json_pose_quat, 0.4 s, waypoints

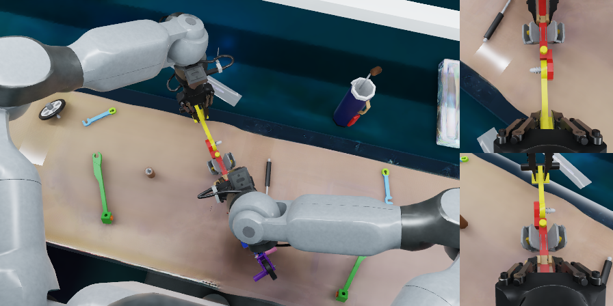R 367 37 61, 40 30 -86, 59 -81 0, 25. L 504 141 72, -22 -14 -97, -59 81 1, 19. Camera 136 -28 1060, 28 7 -96, 24 -97 0
{"right": {"position": [0.367, 0.037, 0.061], "rotation": [0.083, -0.918, -0.299, -0.247], "gripper": 0.025}, "left": {"position": [0.504, 0.141, 0.072], "rotation": [0.127, 0.308, -0.942, 0.035], "gripper": 0.019}}

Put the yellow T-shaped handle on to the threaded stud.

{"right": {"position": [0.368, 0.037, 0.061], "rotation": [0.083, -0.916, -0.305, -0.246], "gripper": 0.014}, "left": {"position": [0.470, 0.171, 0.111], "rotation": [0.095, 0.332, -0.938, 0.027], "gripper": 0.024}}
